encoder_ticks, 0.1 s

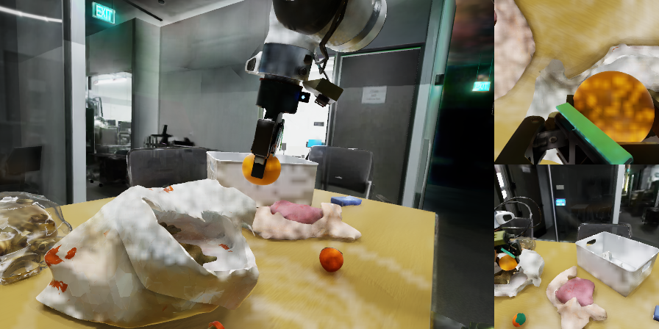R joints -17 -36 29 -149 18 126 -31, 408 94 191, 18 1 -98, -50 86 -8, 70. Camera 84 473 267, 69 -71 -13, -71 -70 7
1857,1639,2377,358,2248,3487,1690,70

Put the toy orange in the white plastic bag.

1900,1655,2413,331,2277,3570,1720,30
